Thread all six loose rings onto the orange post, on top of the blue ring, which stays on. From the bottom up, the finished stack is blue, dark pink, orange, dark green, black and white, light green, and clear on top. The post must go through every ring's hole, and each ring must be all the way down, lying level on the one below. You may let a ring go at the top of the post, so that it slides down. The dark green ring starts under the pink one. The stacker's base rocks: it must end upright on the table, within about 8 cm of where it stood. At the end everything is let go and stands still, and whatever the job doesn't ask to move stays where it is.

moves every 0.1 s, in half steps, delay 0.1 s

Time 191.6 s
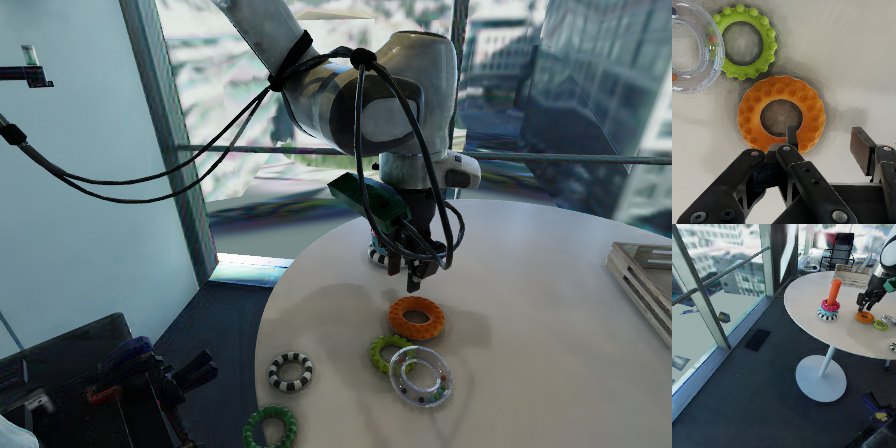C528 R526591368499600500452499588046e439457326

R510568503
R511550505
R512528506
R513516508
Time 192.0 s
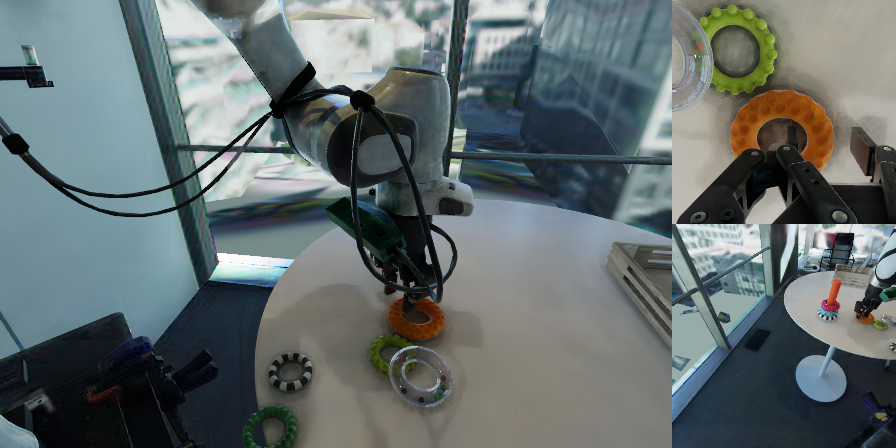C528 R525600367499600500452500588046e442460328

R514510510
R513508508
R513508508
R513508508
R513510508502500499460
R510510507502500499460
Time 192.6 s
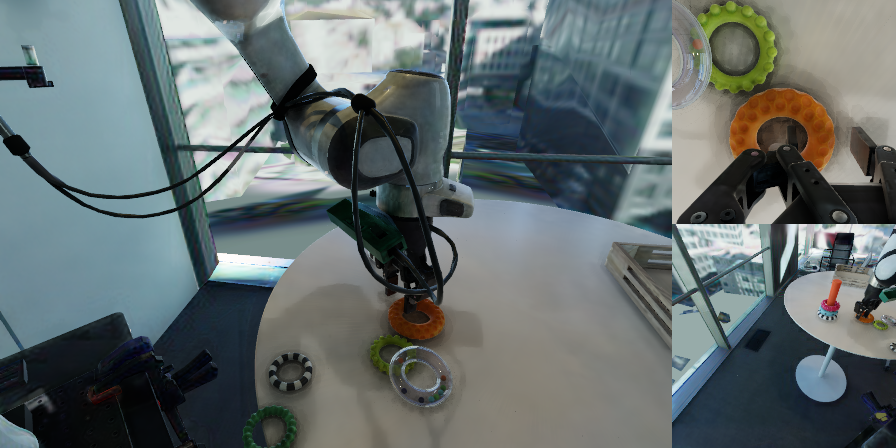C528 R525600367499600500452500588044e443460329

R508508504500500500460
R504506502501500502468
R500504500501500502475
R493500497500500503477
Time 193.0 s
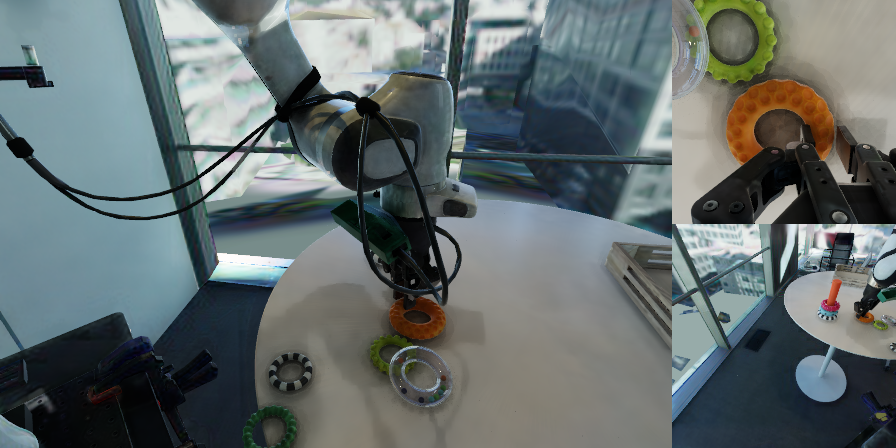C528 R527601368500600500452500588023e444461329

R492502496500500503478
R492502496500500503478
R492502496500500503478
R492502496
R492502496
R492502496
R492502496
R493478497
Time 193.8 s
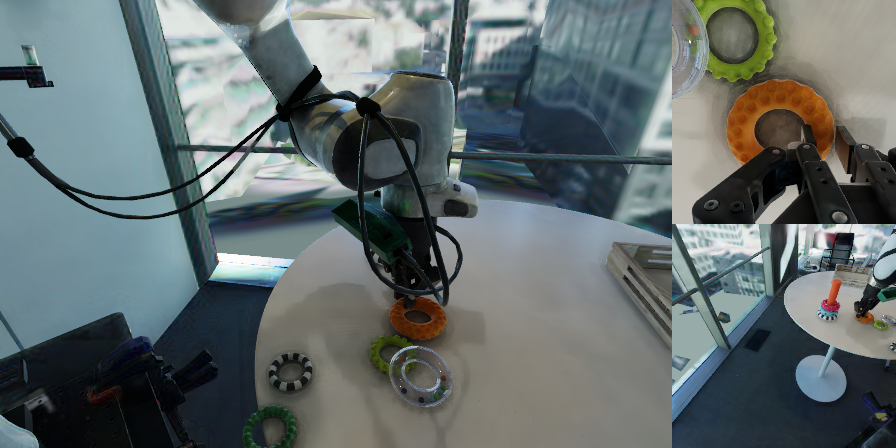C528 R527601368500600501452499588022e444461329

R492456499
R492410506
R492370516498500501480
R490342531500500500489
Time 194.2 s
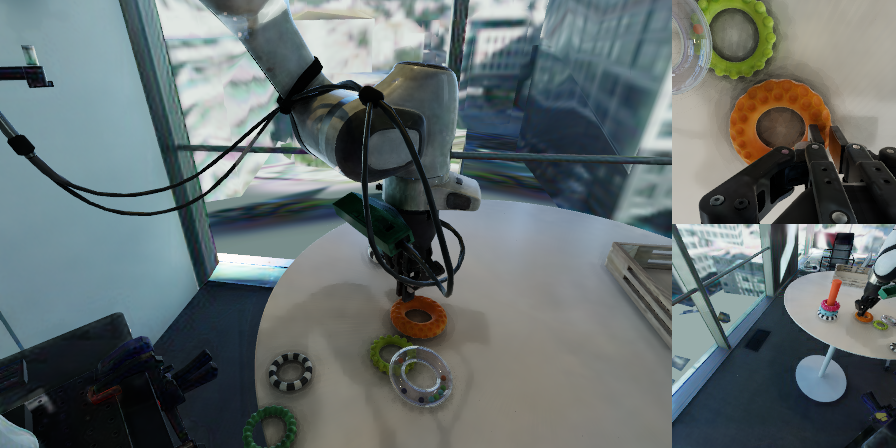C528 R527596369499600501452499588006e442459328

R489330543
R484334553
R500500500500500500500
R500500500
